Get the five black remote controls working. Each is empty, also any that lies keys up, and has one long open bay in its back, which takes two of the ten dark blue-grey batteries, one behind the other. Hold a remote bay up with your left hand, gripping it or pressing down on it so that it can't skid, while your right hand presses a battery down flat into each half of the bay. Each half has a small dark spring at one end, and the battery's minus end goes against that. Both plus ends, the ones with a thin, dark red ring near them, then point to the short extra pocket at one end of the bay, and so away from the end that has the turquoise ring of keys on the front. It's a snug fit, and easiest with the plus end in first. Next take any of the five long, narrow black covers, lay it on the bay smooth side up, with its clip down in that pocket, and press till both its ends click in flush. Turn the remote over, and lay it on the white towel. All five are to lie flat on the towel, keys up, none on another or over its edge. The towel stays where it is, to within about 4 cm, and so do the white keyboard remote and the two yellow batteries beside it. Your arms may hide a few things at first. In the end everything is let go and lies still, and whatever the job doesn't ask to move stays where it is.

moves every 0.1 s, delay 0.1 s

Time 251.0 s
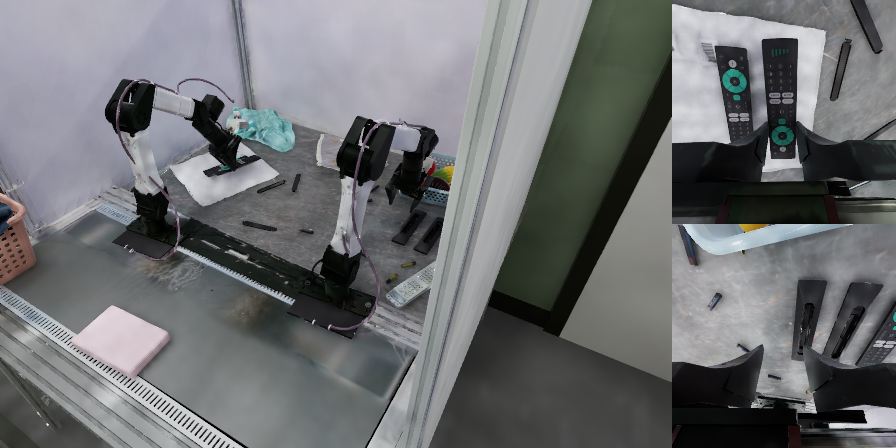C539 R552707522502595533587514453061 L407711586548584525565484426044

R514513489493502496500 L494491506510503505490
R512513489494502497500 L495491505509503504490
R510513490494501497500 L495491504508502504490
R510513490494501498500 L495490504508502504490
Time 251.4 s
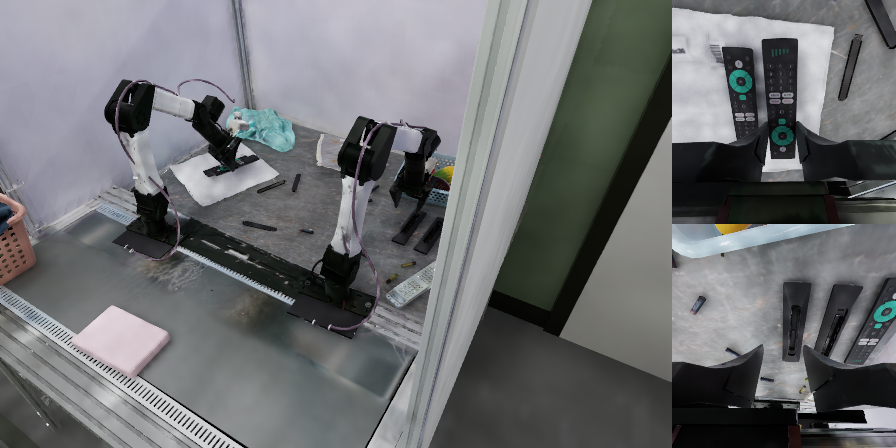C539 R556708520509595529588507452061 L406711587545585528565491424044

R509513489494502498500 L495490504508502504490
R506513490494502500500 L496490503507502503490
R503513491495502501500 L497489503506502502490
R501513492495502502500 L497488502505502501490
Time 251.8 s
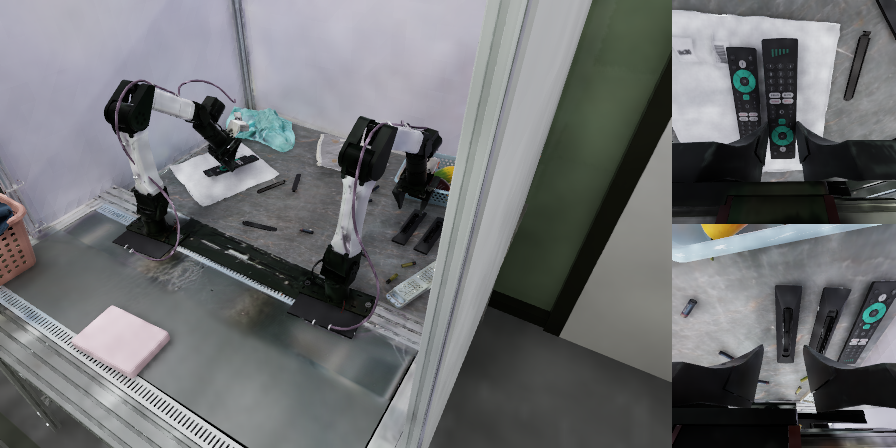C539 R559709519513595528588503452061 L405712588543585531564496424044

R500512492496502502500 L498488501505502501490
R499512492496502502500 L498489501505502501490
R499512492496502502500 L498488501505501501490
R498511492496502502500 L498490501504501500490
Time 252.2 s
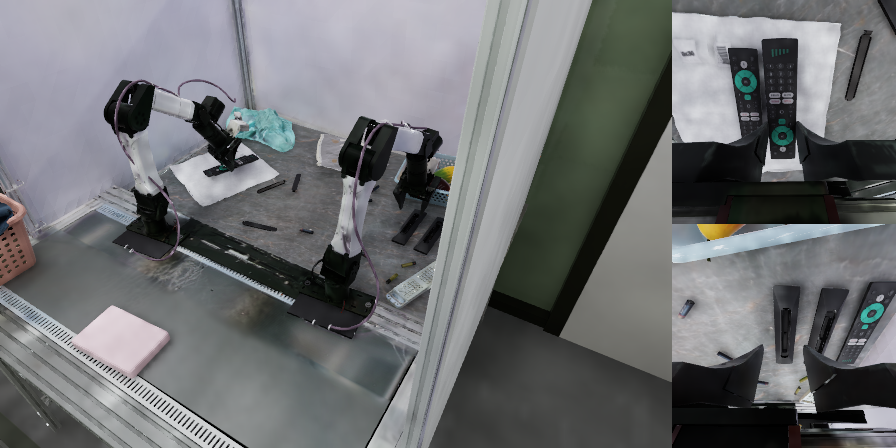C539 R560709519513595528588502452061 L404711588542585532564497423044

R497510493496501502500 L499493500
R496507494497501502500
R496504496 L499503498
R497503496 L499503498
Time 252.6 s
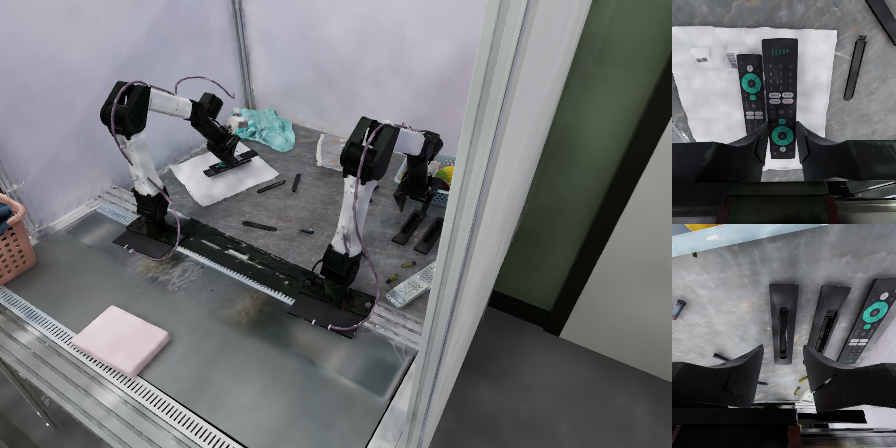C539 R560711518513596525588501452061 L404708589543583535563500422044

R497501498 L499503498
R497501498 L499502499
R498501498 L499502499
R498500498 L499502499
R498500499 L500502499
L500502499
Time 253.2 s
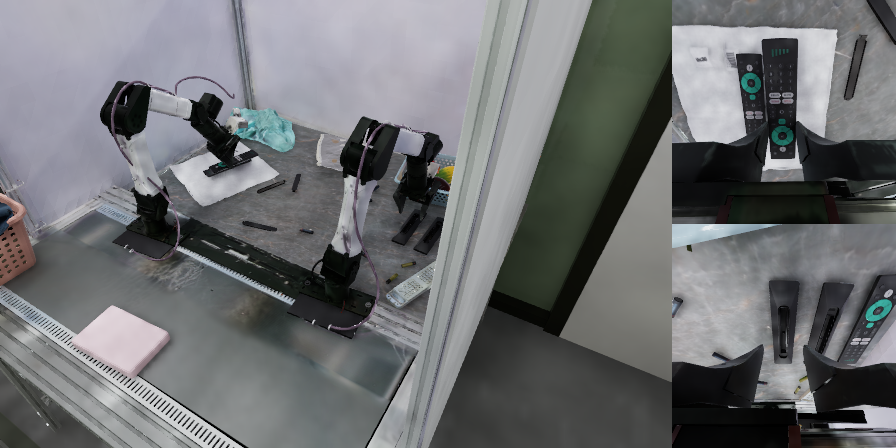C539 R559712517512596524588501452061 L404708589543583535563500422044

L500502499
L500502499
L500502499
hold
R501509501 L500510499
R502516500 L500517498499501501490
R502521500 L500522498
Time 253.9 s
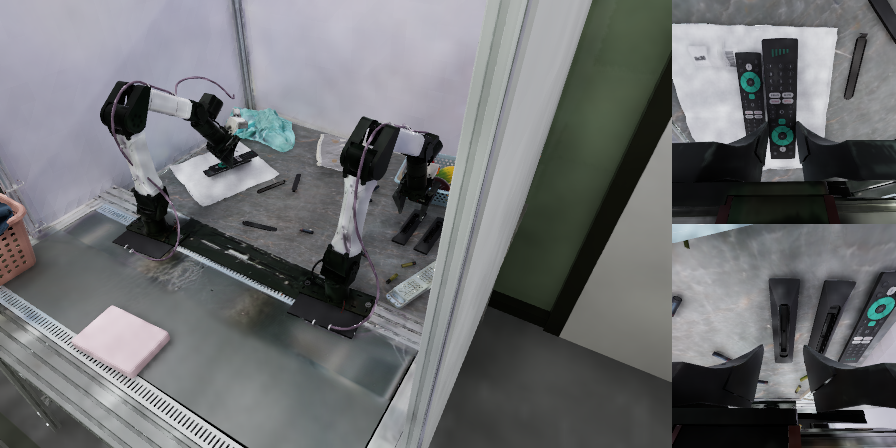C539 R559712517511597524587502451061 L404709588543584534563500422044

R503517502 L502518501
R506513505503501498500 L503513504
R507509507504501497500 L504508507504501499490
R507509506504501498500 L505508507504501499490
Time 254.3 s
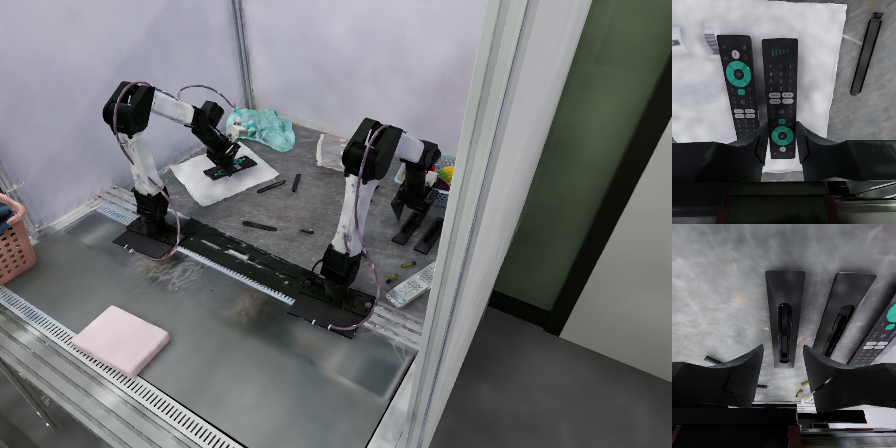C539 R558718515510597522587502451061 L403715586541586531563498422044

R507510505503501498500 L504509506503501499490
R506507505503500498500 L504507506
R506507505 L503507506
R505507505 L503507506
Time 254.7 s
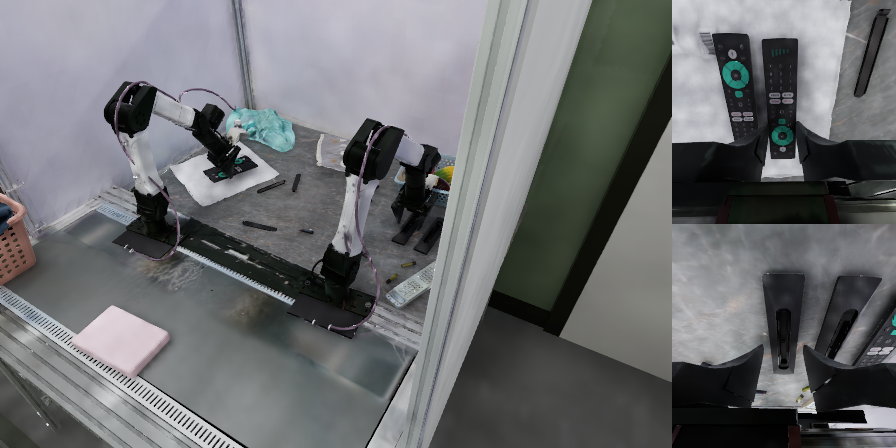C539 R558721515510597522587502450061 L403717586541585532563498422044

R505507505 L503507506
R505505504 L503506505
R505503504 L503503506
R505500505 L503501506
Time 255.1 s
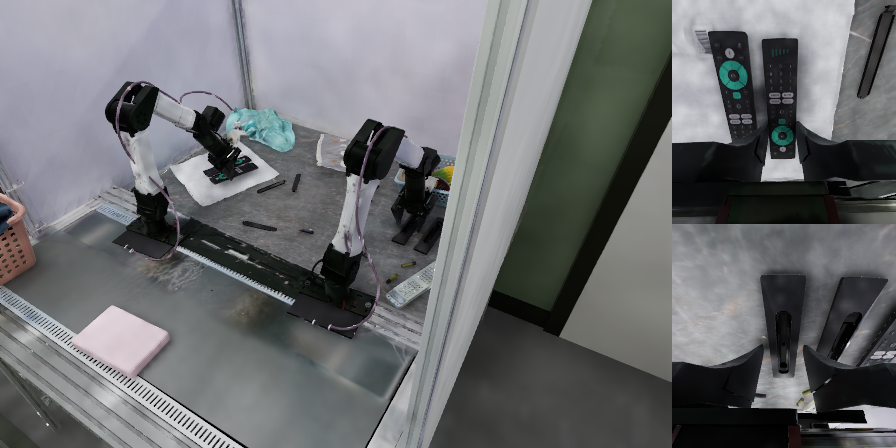C539 R558723516511597523587502450061 L403719586542585532563498422044

R505500504 L503500505
R504500504 L503501505
R504500504 L503501504
R504500503 L502501504
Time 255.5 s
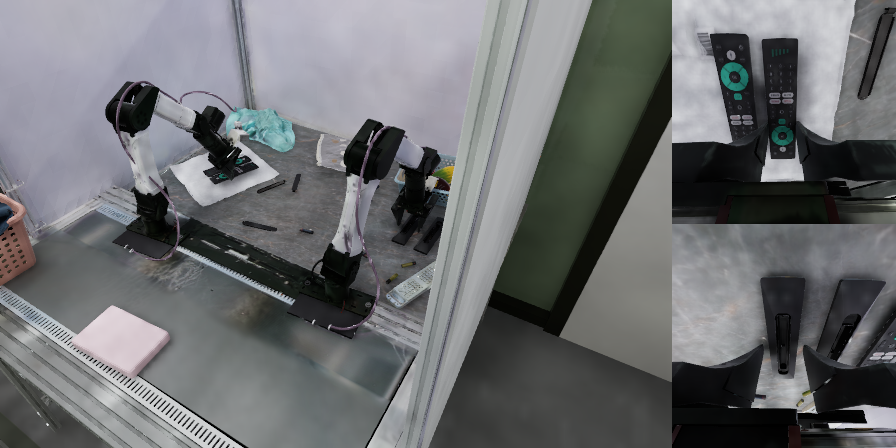C539 R559723516511597523587502450061 L404719587542585533563499422044

R503500502 L502501502
hold
hold
hold
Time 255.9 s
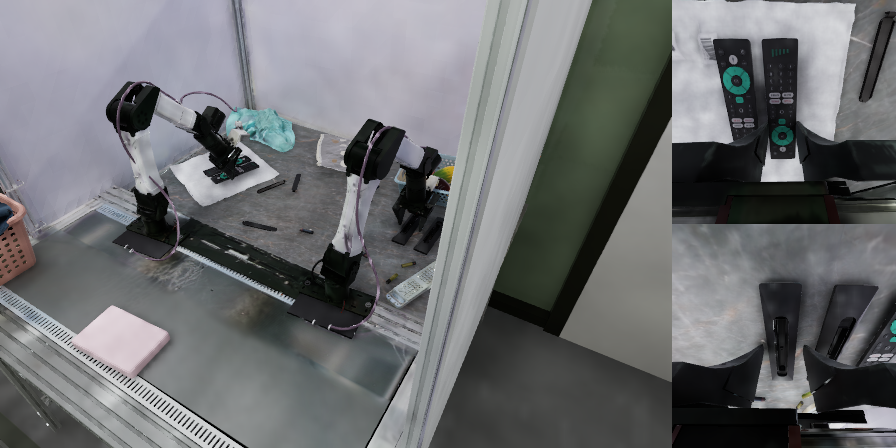C539 R560723517512596525587502450061 L404720588542584533562500422044

hold
hold
R499500499499500500460 L499500500500500500514
R499500499499500500460 L499500500500500500508
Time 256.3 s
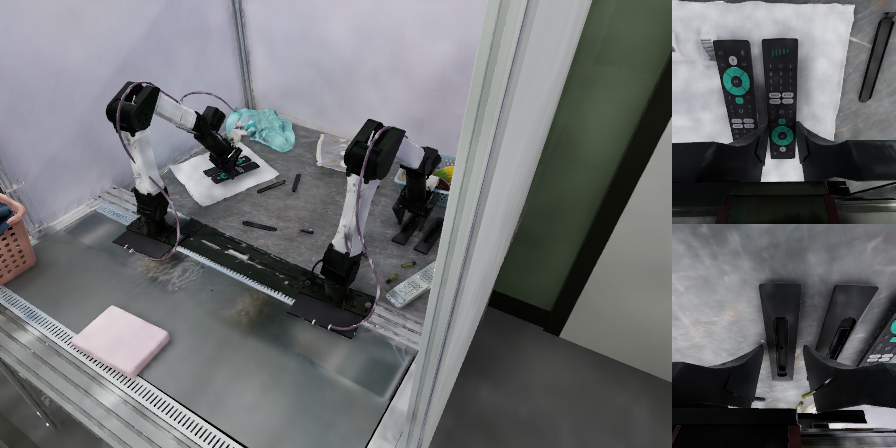C539 R560723517513596525587502450056 L404720588543584534562500422044

R499500500499500500460 L499500500500500500508
R499500500500500501460
R499500500500500501460
R499500500500500501460
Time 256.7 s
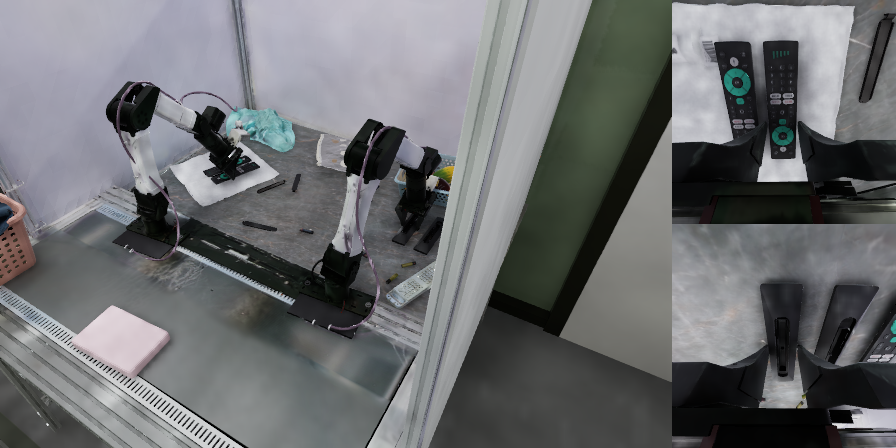C539 R560723517512596525587502450043 L404719588543584534562500422052

L499501498
R501485502503500497490 L499497499
R504471505507500494490 L499494500501500500500
R504468505507500494490 L500493500
R493459510509502493490 L500490501502500499500
R482454514510504493490 L500487501503500499500
R481460513508504494490 L500486501503500498500
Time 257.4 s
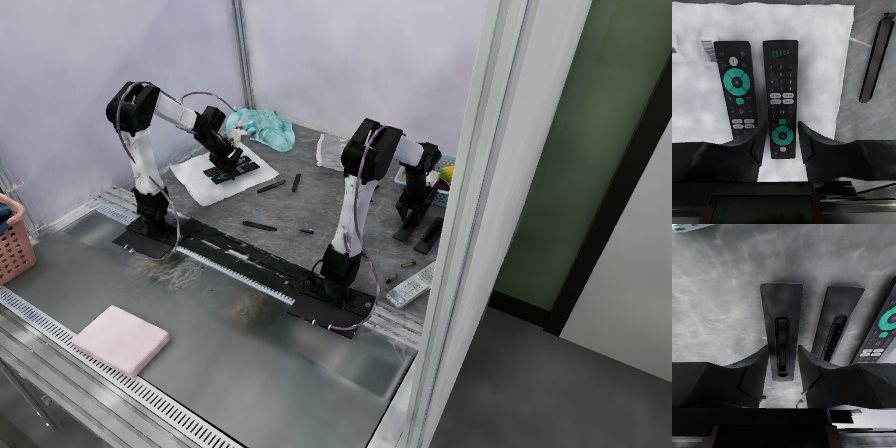C539 R560719517515595527587501450043 L404720588543584534562500422052

R469468514506506496490 L500484502504500498500
R464478512503508499490 L500483502504500498500
R458483510502510500490 L500483501504500498500
R454483511501511500490 L500483501504499498500
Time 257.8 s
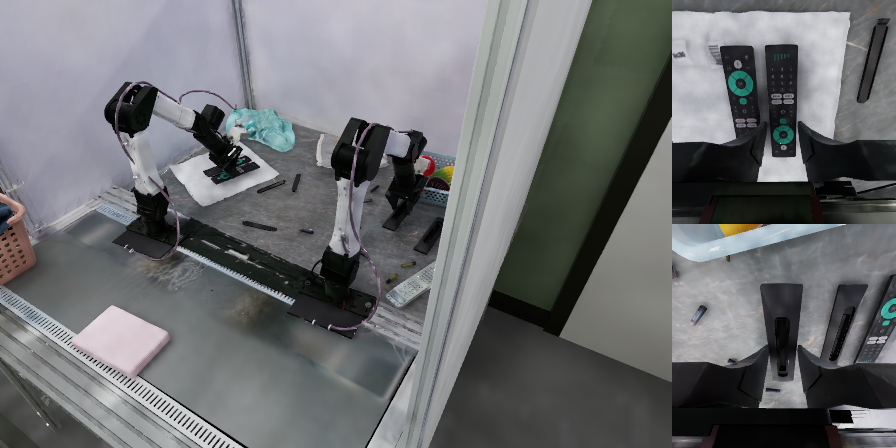C539 R551711522519593531585500447043 L405718588544583536562501421052

R454481510502512500490 L500483501504499498500
R456479511503513499490 L500483501504499498500
R457478511503514499490 L500484501504499498500
R458478512503514499490 L500485500504499498500
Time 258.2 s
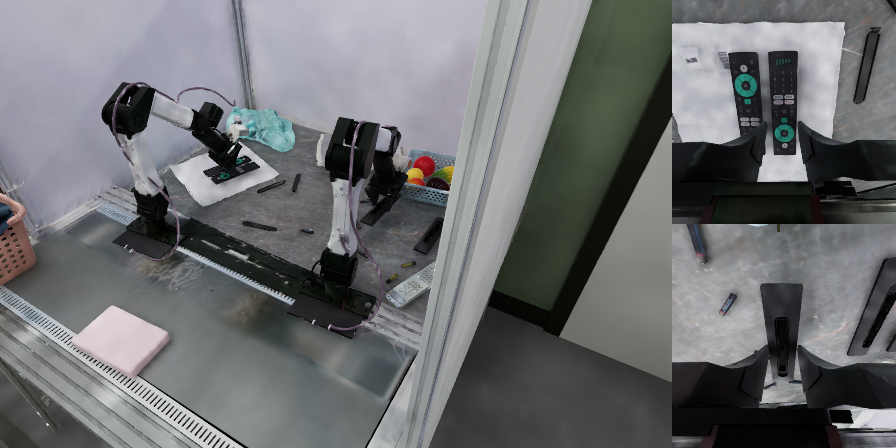C539 R536710526519594527582500442043 L405715589545581538562503422052

R459477514504514499490 L500485500504499498500
R460476517505514499490 L500484501504499498500
R460477519505515499490 L500484502504499498500
R459480518504515499490 L500484502504499498500
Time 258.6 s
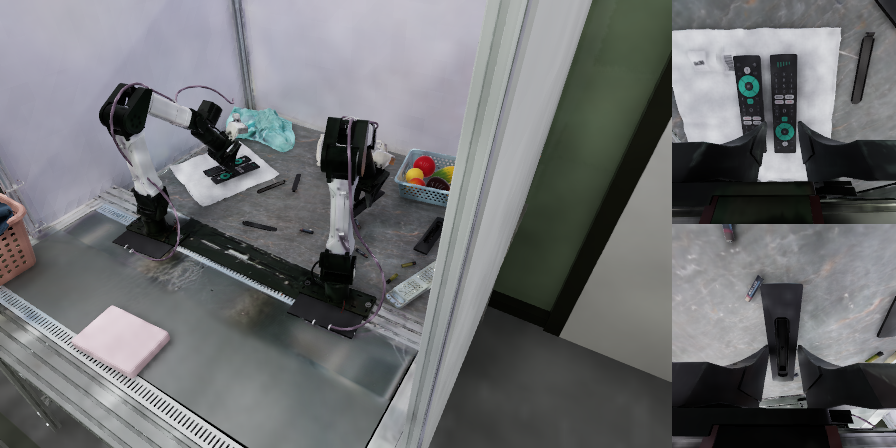C539 R521708529520595524576500435043 L405713589546579540562504422052

R459486517503514500490 L500483502504499498500
R458491515501514500490 L500482502504499498500
R459494514501514500490 L500482502504499498500
R459493514501514500490 L501482501504499497500
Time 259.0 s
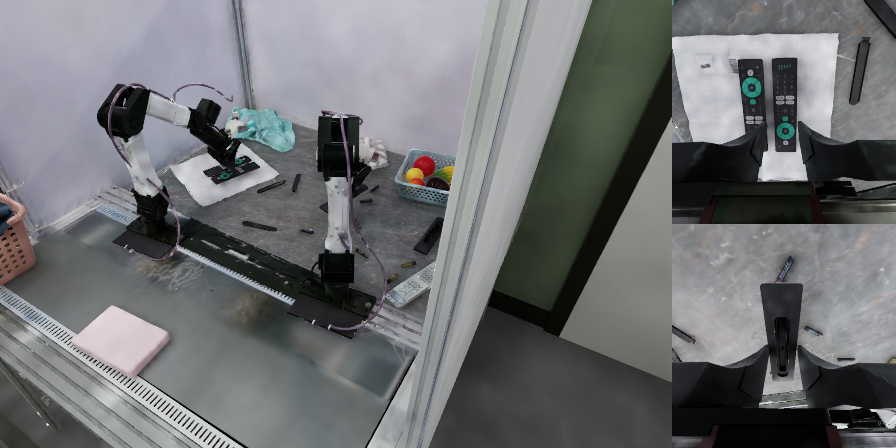C539 R507707534521595523570501429043 L405711590546578542562505422052

R458493515502514500490 L502482500504498497500
R459493515502514500490 L502482499504498497500
R458495515502514500490 L502483498504497496500
R458497514501514499490 L503485497504497496500
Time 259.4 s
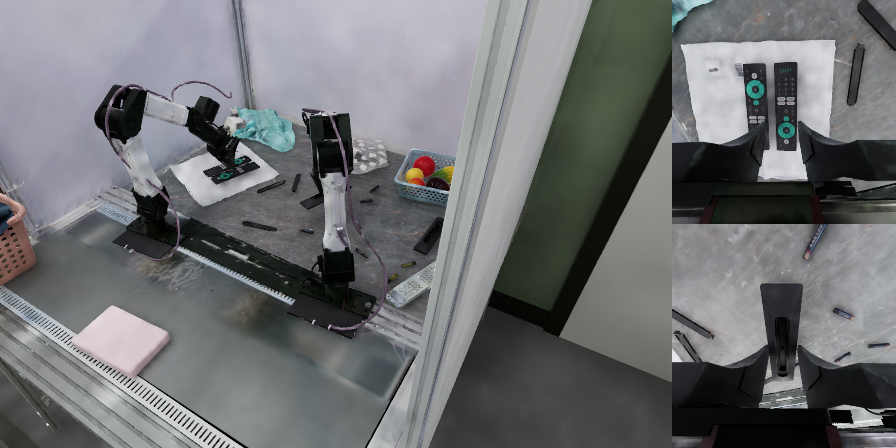C539 R494707537522595520564501423043 L405708590547576544562506422052

R459498513501514499490 L503486497504497496500
R459498512501513499490 L505485497504496496518
R459498511501513500490 L506485498505495495518
R460498512501513500490 L506484498505494494514
